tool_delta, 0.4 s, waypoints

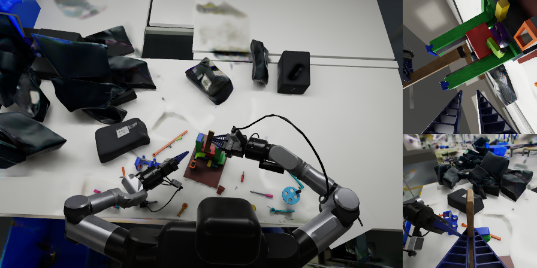R 58 992 382, -92 21 33, 36 11 93, 8. L -50 1124 359, 80 13 59, -35 90 27, 24. Camera 1298, 2 93 38, 100 -2 0

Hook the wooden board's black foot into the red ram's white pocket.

R489507507499493488492 L503498497502499505501
